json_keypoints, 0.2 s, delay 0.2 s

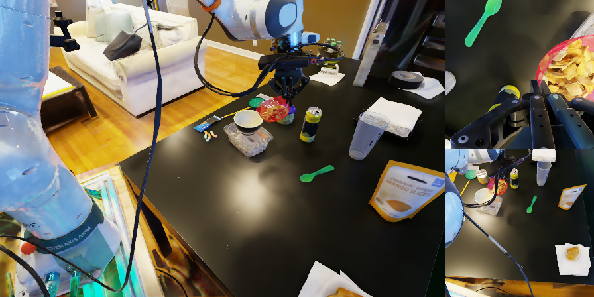R 684 54 236, 11 -17 -98, -54 82 -20, 3. Camera 158 -401 612, 38 65 -65, 85 -52 -3
{"arm": {"points": [671.4, 73.7, 353.9, 690.3, 44.2, 238.6, 677.8, 63.2, 234.0]}}

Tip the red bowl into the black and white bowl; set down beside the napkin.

{"arm": {"points": [670.6, 74.3, 354.0, 688.7, 45.3, 238.5, 677.9, 61.7, 234.5]}}
